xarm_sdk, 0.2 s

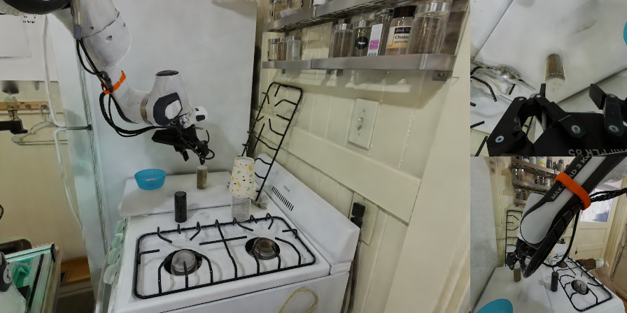R 549 342 156, 32 22 -92, -59 81 -1, 70. Camera 252 -535 496, 45 83 -33, 89 -46 5
arm.set_servo_cartesian([548.8, 342.3, 155.9, -179.2, 22.6, -143.7])
arm.set_gripper_position(683)

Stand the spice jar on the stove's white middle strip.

arm.set_servo_cartesian([557.2, 326.3, 156.9, -180.0, 25.2, -145.1])
arm.set_gripper_position(681)
